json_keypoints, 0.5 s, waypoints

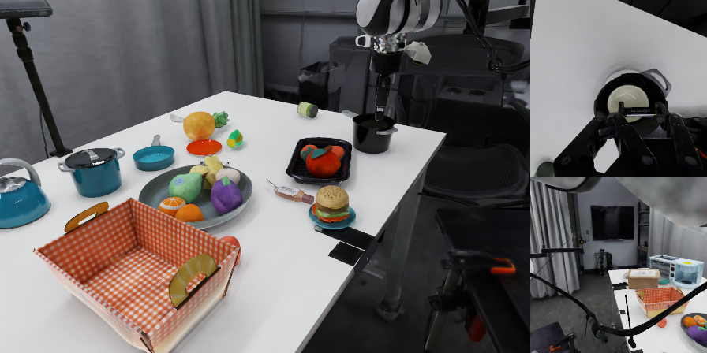R 280 -591 109, -2 1 -100, 15 99 0, 47. Camera 464 398 458, 12 -86 -49, -99 -13 -3
{"arm": {"points": [282.3, -591.7, 229.1, 275.4, -624.2, 109.0, 285.2, -557.8, 109.2]}}

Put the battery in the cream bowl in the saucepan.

{"arm": {"points": [289.0, -604.0, 239.1, 288.5, -619.1, 119.2, 292.1, -592.0, 118.9]}}
